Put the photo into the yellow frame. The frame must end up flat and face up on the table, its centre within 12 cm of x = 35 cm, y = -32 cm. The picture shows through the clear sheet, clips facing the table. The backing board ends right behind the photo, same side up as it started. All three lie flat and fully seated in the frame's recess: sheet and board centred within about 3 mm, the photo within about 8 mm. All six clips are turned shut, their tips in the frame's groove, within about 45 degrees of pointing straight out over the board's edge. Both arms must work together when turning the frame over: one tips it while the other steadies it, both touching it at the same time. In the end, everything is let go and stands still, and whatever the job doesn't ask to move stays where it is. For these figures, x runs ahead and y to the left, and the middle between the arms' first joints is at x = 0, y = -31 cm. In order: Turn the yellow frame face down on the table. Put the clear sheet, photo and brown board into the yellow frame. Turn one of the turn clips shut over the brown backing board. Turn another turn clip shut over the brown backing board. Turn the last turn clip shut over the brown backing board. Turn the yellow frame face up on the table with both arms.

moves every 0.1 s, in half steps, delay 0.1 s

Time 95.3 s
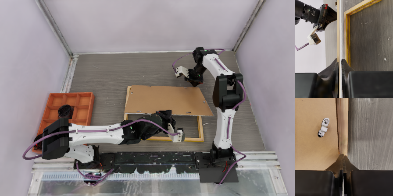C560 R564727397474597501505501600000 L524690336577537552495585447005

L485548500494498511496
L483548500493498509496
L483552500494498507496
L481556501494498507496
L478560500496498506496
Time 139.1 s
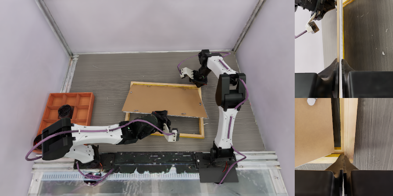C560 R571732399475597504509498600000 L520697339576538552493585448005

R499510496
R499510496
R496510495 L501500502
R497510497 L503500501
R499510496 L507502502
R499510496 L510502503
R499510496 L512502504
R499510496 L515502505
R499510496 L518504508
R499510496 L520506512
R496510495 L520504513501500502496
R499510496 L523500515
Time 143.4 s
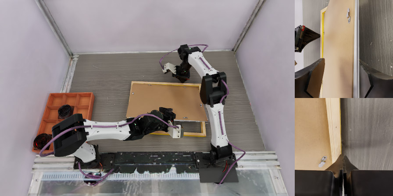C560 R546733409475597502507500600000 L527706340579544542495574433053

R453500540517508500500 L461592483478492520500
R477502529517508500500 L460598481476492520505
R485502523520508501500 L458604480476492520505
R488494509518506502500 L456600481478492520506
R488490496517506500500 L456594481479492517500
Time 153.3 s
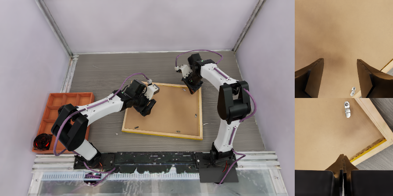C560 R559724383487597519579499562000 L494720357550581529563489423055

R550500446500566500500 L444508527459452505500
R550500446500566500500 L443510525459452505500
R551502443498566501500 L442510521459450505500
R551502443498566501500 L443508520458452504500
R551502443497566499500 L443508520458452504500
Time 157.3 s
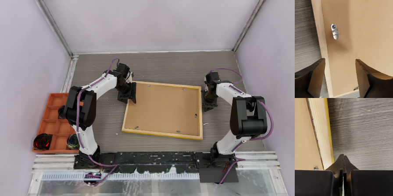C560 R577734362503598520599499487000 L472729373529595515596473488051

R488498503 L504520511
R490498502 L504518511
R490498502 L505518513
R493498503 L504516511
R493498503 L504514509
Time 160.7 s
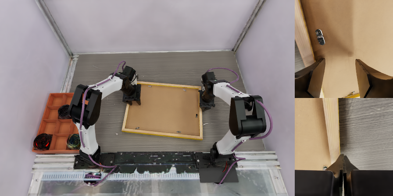C560 R574734362505598520599498487000 L478733372529595515596473488051

R491502504 L512484508
R491502504 L512484508
R493502503 L512484508
R493500503 L509484507
R494500502 L505486507
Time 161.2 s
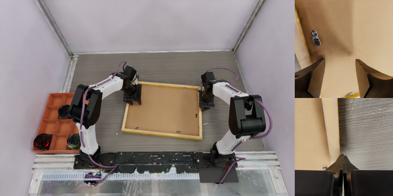C560 R574734362505598519599497487000 L479733373529594515595473488051

R496500501 L499492503
L497494499
L495496498
L495496498
L497496499
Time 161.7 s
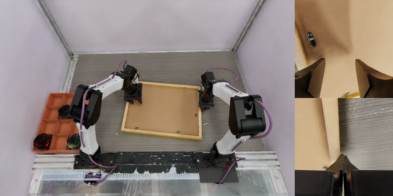C560 R573734362504598519599499487000 L480732373529594516595472488051

L497496499
hold
hold
hold
hold
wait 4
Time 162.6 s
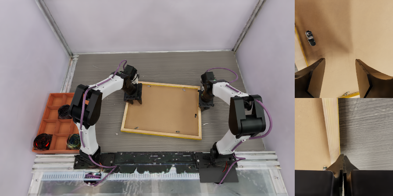C560 R573734362503598520599499487000 L480732373529594515595473488051

R510482498 L502480499
R516462498 L504464499
R516440498 L504442500
R512418497 L505424502
R510428498501494497514 L503442492501506502500
R509450494498490494508 L501468480500510504500
R504474499493476494524 L496494463498524507507
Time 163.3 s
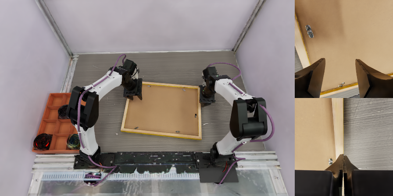C560 R572726365501597523599502488005 L481721374530594518595472487051

R498482507491464493515 L494506453499538509507
R494482522491452493533 L493508445502550510511
R488486529490444491521 L490510437503556512506
R484490526488442492535 L489514433503560514510
R485490523488440492522 L487516434503560514506
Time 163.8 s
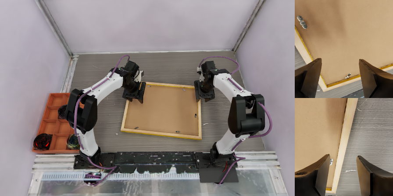C560 R570722371497597524600501508046 L481719368530594514591476467063

R486490525488440492529 L485518435503562514508
R486492525490440491515 L484518433503562514500
R485498527490438491512 L484520433503562512500
R483504528490438491500 L483522431503560512500
R482508531488438492500 L483524431503560514500
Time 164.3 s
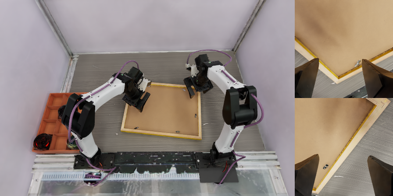C560 R565721380492597521592499540079 L481720358528596509576484437071

R483510533488438492500 L485526431503560514500
R483510533488438492500 L485526431503560514500
R483510533490438491500 L483526431503560514500
R482508531490438491500 L482526434503560514500
R482508531488438492500 L480524435503560514500
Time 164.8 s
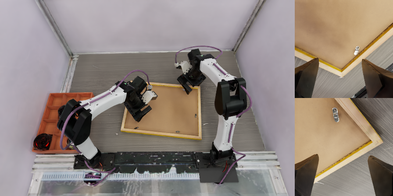C560 R559723391488598517573497568080 L480721346525597504551491414071

R481510529488438492500 L480524435503558514500
R483510528488438492500 L480526435501558514500
R493510509486454493500 L481524452501542513500
R495510504487456494500 L481524458501540513500
R497510499487458494500 L481526462501536513500
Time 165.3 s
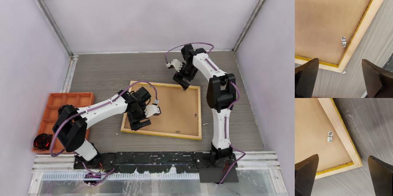C560 R554724400486598513548496587080 L480722336521598501521497402071

R497508503489460494500 L480528461499536513500
R499508496489468494500 L483524468497528510500
R500514489489470494500 L484526476497526510500
R504516483487472494500 L483530483497524510500
R505518485489470494500 L484534483498528512500
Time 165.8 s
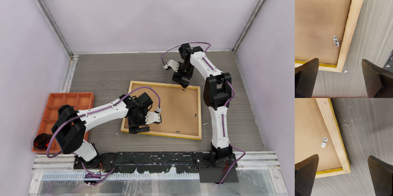C560 R552726404485598510532496595080 L480724332518598500505499400071

R504520488490470496500 L484536483499528509500
R505522485490470496500 L488538485499526509500
R505522485490472496500 L489538489499524509500
R506518483490478496500 L491532493498518507500
R508514482490486496500 L491528495498514505500
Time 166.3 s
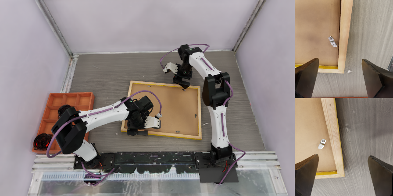C560 R552728405485599507519496598080 L479726331515599500493501400071

R507512480490490496500 L488528492496510506500
R507510480490492496500 L487528490494506507500
R506510478488494496500 L489526489494506507500
R508510477488494496500 L489526489494504507500
R507510480490496496500 L490524491494504507500
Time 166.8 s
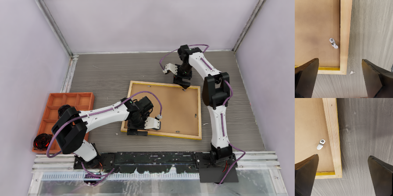C560 R552729404485599506515496599080 L479727331515599500489502401071

R505506485492496497500 L493518492496502506500
R503500492 L499508496
R503498497
hold
R500496504
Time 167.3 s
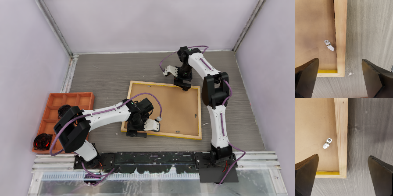C560 R553730402486599500513501599080 L477730330512599498488499401071

R500496504
R500498504
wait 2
R498502501 L502502499
R497506499 L504506499
R497514497 L506514498
R496520495 L506520500
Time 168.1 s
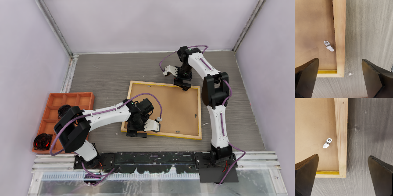C560 R552730402486599501512501599080 L478730330512599498487499401071

R500520494 L504518499
R502520495 L500520500
R501520497 L500518500
R503524497 L500520500
R503524497 L499520498
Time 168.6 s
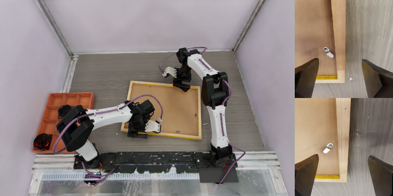C560 R552732401486599501512501599080 L479733330512599498486499401071

R503524497 L497518499
R503518497 L499514498
R503516497 L500508500
R503512497 L500506500
R504512494 L498506501
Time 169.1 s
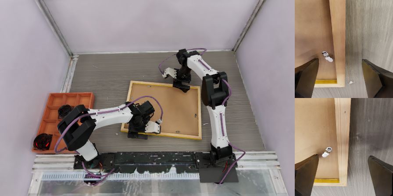C560 R552734402486599501512500599080 L479735330512599498486499401071

R504512494 L497506499
R504512494 L498506501
R504508494 L497506499
R503506497 L497506499
R503506497 L497506499
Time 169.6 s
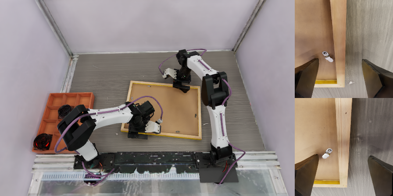C560 R552735401486599501512501599080 L479735330512599498487499401071

R501506497500502500463 L497506499500498500471
R501506497500502500463 L499506498500498500471
R501506502502502499460 L498506494498500501460
R500504517507500502479 L493506488494500502480
R500504522510500503484 L492504486493500503486
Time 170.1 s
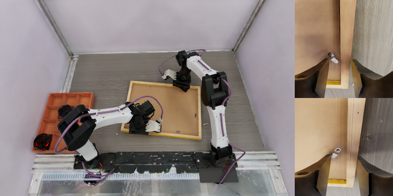C560 R552735399487599498513504599037 L480735332513599502488503401033

R500506515505500502491 L492504486492500501500
R499506509 L492504486492500501500
R498506507 L494504485492502501500
R498506507 L494504485492502501500
R498506507501500504486 L494504485492502501485
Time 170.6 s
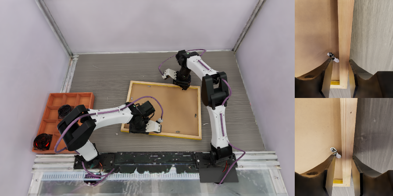C560 R552735400488599500513502599027 L480735331513599501488503401027

R498506507501500504486 L494504485492502501485
R498506505501500504488 L495504487492502501487
R497506497 L497498493
R498506494 L498498494
R498506494 L498498494
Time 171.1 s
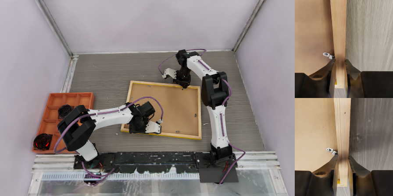C560 R552735402488599502513499599015 L479735330513599499487501401015

R498506494 L496498495
R496506495497500503486 L496498495496500501486
R496506495497500503486 L498498494496500501486
R496506495497500503486 L499498496497500499486
R498506494
R496506495
R496506495
R496506495
R496506495
R498506494
R496506495
R498506494
R496506495
R496506495
R499502496497500503520 L501494497497500499521
R500496500497500503520 L501488497497500499521
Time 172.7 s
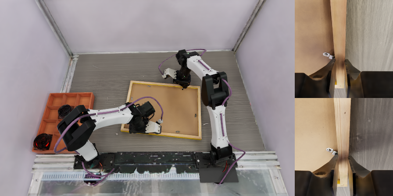C560 R552735402488599502513499599015 L479735330513599499487501401015

R500476500497500503540 L501468497497500499540
R497456488493500503524 L501448508504500500523
R499438487492500501529 L504430516509498501529
R499422492494500502514 L511416522511498496514
R506434476496500501511 L509422539515500494511
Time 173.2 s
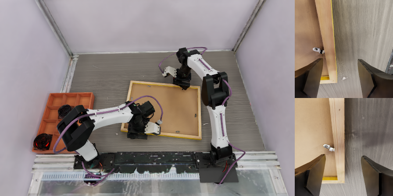C560 R552731403487599504513498599062 L478732326510599492487494401063

R512454454494500500500 L501436551517500493500
R521466423493500498500 L491446575519500494500
R525448412 L486448594523502493500
R523428422508500503500 L487444604528504493500
R521420429515500505500 L490444611529506493500
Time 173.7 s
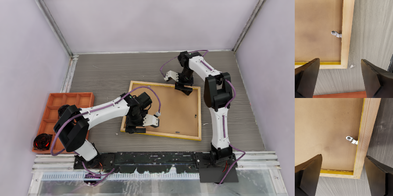C560 R555731391489599495512506599068 L476725334513599495490496401068

R520432430515500505500 L489448612528508495500
R519448424510500504500 L486450617527508498500
R512456450509500505500 L489462591524508501500
R503462449509500505500 L496468592522508502500
R497468443510500504500 L501472594520508503500
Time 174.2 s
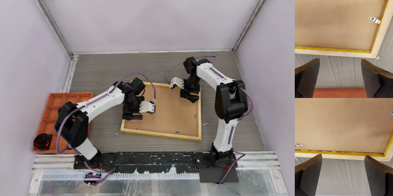C560 R559724376488599497512504599068 L473719350517599502490504401068

R497474417508500503500 L505470614520506503500
R495468438508502503500 L502472598520504501500
R486466443510502503500 L503476595518504502500
R483472442510504503500 L508478596516504502500
R484484416505504502500 L513478613516504502500
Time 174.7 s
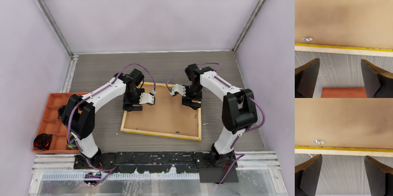C560 R559723364487599499511502599068 L473719363517599504489506401068

R490480431 L511480597516504502500
R482478438505504502500 L514482589514504503500
R472482440507506502500 L522480588516504502500
R465490423504506500500 L534480601517504500500
R457492418504506500500 L544486605519502499500
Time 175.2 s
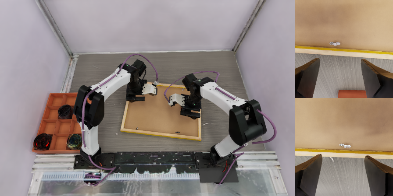C560 R555723349487599499510503599068 L477720378517598506488508401068

R452490429505508502500 L547488597520502501500
R449492436507510502500 L554486593520502501500
R465492460506512500500 L538482569518502502500
R464492458506512500500 L541480565518500502500
R465492460506512500500 L542482563519500503500
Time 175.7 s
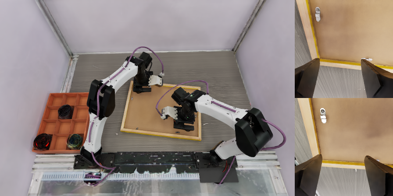C560 R546725335487599498508503600068 L485723393519598510488512401068

R463494455506512500500 L551480570520500503500
R463492456507508502500 L547484563520500503500
R473496470507512502500 L534490549519498503500
R479498480507512502500 L524488540517498504500
R484500487507510502500 L522486539519496503500
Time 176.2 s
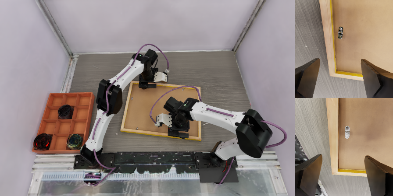C560 R539727326487599498509503600068 L493726402520597513487516402068

R486498491507508502500 L522482539519496503500
R488498492507508502500 L520482535519496503500
R489498494507506502500 L518480534518496502500
R493502498506506500500 L514484529518496502500
R494504502506506500500 L510486526520498501500
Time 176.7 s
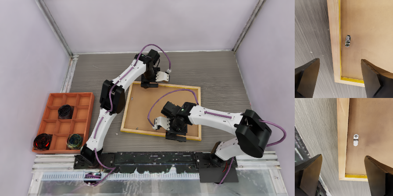C560 R536729322486599499511503599068 L496728405520597515487517402068

R498504505506506500500 L510486526520498501500
R500502504506504500500 L510486524520498501500
R500500506 L510470526522498500500
R500496506 L514464529522498500500
R500494506 L513460527522498500500
